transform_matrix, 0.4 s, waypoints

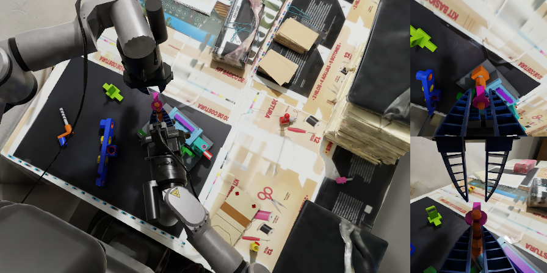R 410 71 89, 76 59 -26, 61 -79 -1, 14. L 447 98 135, -11 -8 -99, 58 -81 0, 29. Camera 229 -168 971, 19 10 -98, 44 -90 0
right matrix: 0.210 0.613 0.762 0.410 0.147 -0.790 0.595 0.071 0.967 -0.013 -0.256 0.089; gripper: 0.014
left matrix: 0.806 0.582 -0.112 0.447 0.576 -0.813 -0.082 0.098 -0.139 0.002 -0.990 0.135; gripper: 0.029

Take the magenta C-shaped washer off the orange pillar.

right matrix: 0.209 0.614 0.761 0.410 0.147 -0.790 0.596 0.071 0.967 -0.012 -0.255 0.089; gripper: 0.000
left matrix: 0.808 0.578 -0.115 0.445 0.572 -0.816 -0.082 0.096 -0.141 0.000 -0.990 0.125; gripper: 0.028
